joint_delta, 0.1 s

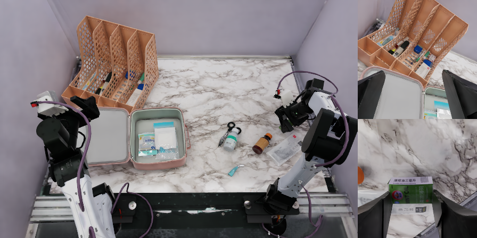R joints -23 105 72 -47 -13 -58, 323 -427 53, 24 15 -96, 58 -81 2, 55. L joints 25 34 39 -8 19 -23, 267 361 310, 99 12 -6, 13 -91 40, 89. Camera -172 50 968, 50 -1 -87, -1 -100 1

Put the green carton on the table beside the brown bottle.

R494519480536464480493
